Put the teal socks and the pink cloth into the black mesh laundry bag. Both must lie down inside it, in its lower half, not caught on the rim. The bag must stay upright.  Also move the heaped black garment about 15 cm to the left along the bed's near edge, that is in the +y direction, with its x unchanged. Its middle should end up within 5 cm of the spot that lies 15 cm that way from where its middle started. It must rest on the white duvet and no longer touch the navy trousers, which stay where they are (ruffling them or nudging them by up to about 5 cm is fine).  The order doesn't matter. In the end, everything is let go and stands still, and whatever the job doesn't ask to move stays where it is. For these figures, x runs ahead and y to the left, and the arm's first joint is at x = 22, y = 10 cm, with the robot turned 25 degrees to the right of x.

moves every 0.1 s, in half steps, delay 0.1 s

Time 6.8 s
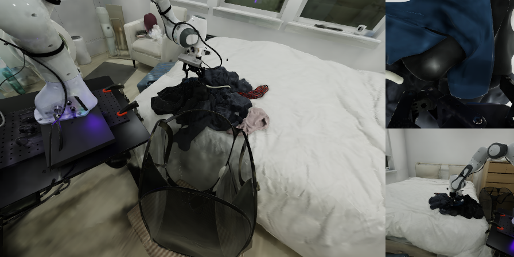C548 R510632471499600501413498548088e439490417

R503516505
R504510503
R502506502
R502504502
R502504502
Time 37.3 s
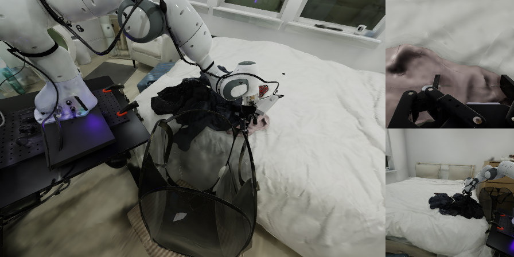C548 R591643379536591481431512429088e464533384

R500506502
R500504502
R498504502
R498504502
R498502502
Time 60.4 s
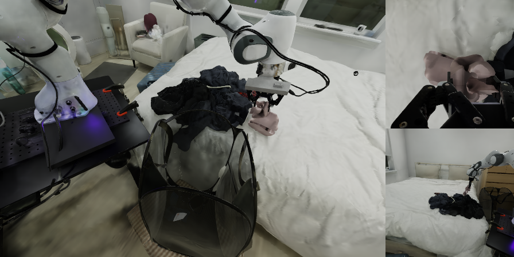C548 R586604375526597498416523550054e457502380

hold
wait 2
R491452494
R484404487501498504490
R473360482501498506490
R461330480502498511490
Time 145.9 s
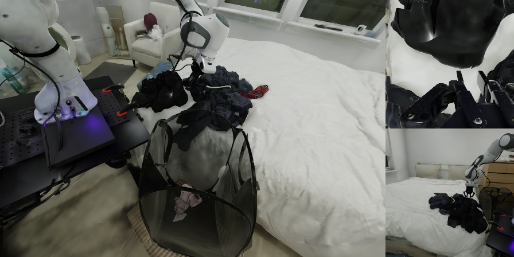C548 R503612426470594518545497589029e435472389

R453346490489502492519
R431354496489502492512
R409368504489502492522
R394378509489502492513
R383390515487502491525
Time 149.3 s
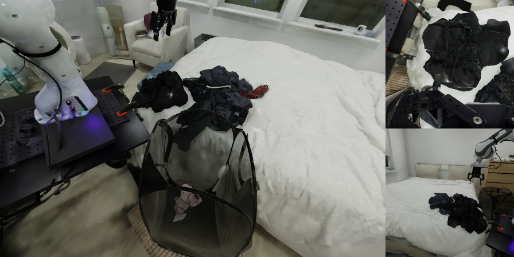C548 R468562434479597512545499589088e381452380

done
